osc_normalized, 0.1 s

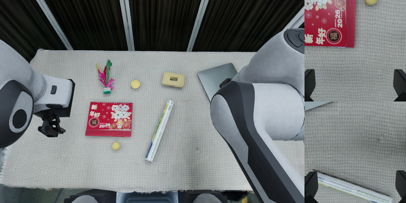R 333 -248 306, -1 2 -100, -100 0 1, 85. L 323 251 302, -3 0 -100, -100 0 3, 85. Camera 156 -15 849, 37 -2 -93, -2 -100 1

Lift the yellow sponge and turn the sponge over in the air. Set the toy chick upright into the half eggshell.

[0.058, 0.020, -0.044, 0.000, 0.000, 0.000, -1.00, -0.011, -0.024, -0.045, 0.000, 0.000, -0.077, -0.46]
